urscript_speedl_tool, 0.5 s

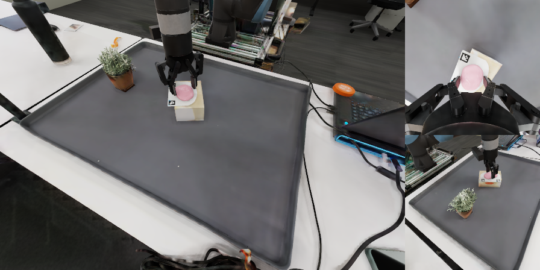R -50 322 423, 7 99 -11, 87 0 49, 60. Camera 408, 2 80 59, 100 -3 0

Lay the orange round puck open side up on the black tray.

speedl(in_tool([0.000, 0.000, -0.033, 0.00, 0.00, 0.00]), a=5)
rq_move(35)
